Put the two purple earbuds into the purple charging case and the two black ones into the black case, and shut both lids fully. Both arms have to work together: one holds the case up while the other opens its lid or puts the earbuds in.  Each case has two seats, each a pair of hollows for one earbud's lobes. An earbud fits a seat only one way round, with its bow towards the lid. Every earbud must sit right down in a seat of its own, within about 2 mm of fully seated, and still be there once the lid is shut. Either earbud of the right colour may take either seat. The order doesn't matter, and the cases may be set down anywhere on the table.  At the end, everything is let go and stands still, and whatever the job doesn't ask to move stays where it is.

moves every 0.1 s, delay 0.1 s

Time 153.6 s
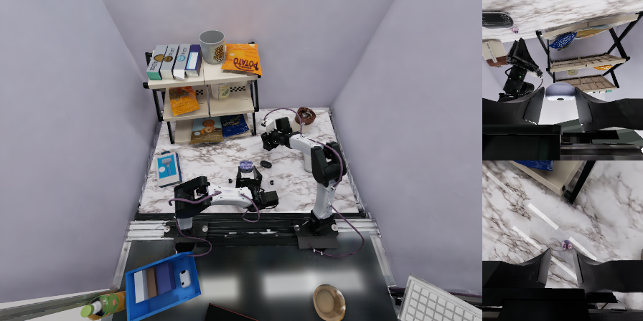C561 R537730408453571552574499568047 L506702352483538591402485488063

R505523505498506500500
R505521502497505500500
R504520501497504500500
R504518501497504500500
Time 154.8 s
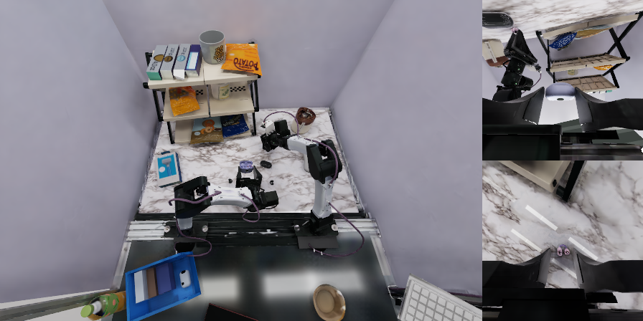C561 R537736411455571554576499565047 L506702352483538591402485488063

R502510498497503500500
R502508499498503500500
R502505499
R501502499
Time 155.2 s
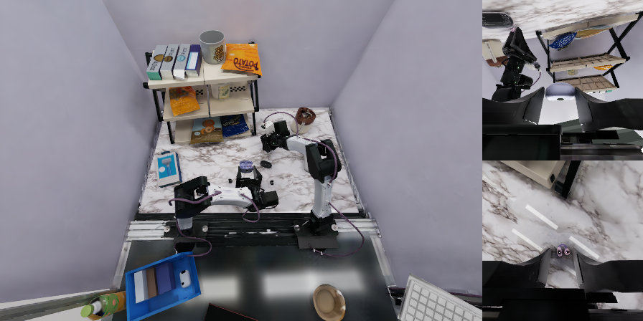C561 R538738411456573553577500563047 L506702352483538591402485488063

hold
hold
R500501499500499500495
R500500500500499500495
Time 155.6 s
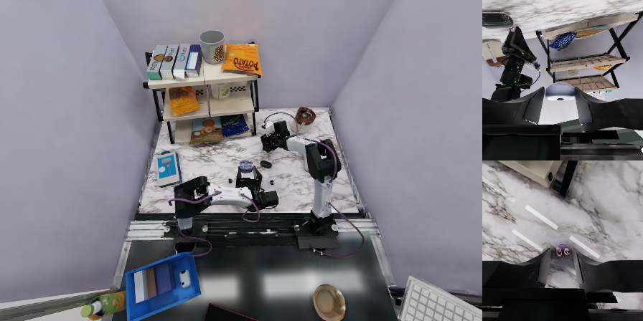C561 R538739410457573554578500563046 L506702352483538591402485488063

R500499500500499500492
R500499500500499500492
R500499500500499500492
R500499500500499500492
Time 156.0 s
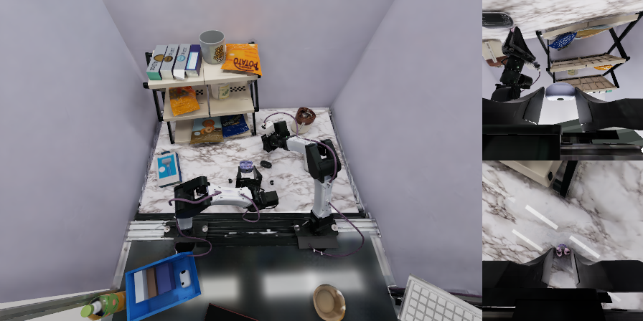C561 R538739410457573554578500563035 L506702352483538591402485488063

R500499500500499500492
R499499500500499500492
R500499500500499500492
R500499500500500500492
